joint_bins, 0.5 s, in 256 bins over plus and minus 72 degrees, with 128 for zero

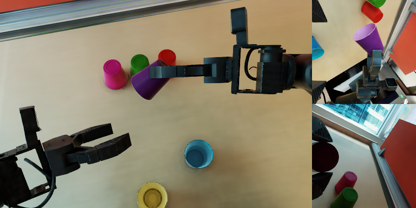R joints -23 -52 26 -116 -119 40 -15, 453 -31 206, 36 85 -38, 37 -50 -78, 62. L joints 71 92 43 -135 110 13 -18, 322 71 201, 23 -92 -31, -51 -39 77, 107. Camera 159 38 771, 35 -7 -93, -21 -98 0

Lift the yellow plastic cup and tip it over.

104 134 141 133 140 149 119 119 123 119 135 113 101 150 136 255
